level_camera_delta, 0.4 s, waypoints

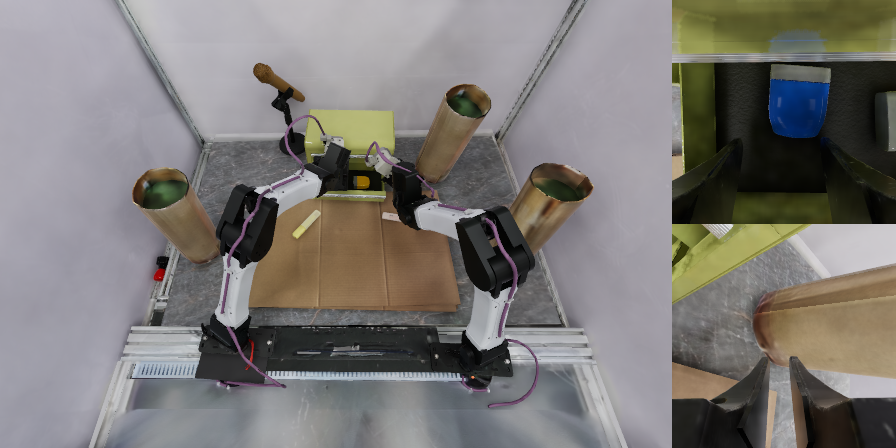R 208 739 600, 13 32 94, 65 -74 17, 16. L -41 796 611, 1 69 73, 100 5 -6, 56. Camera 853, -3 87 49, 100 3 0

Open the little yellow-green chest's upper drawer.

R497478488514485475499 L512408488513499493501
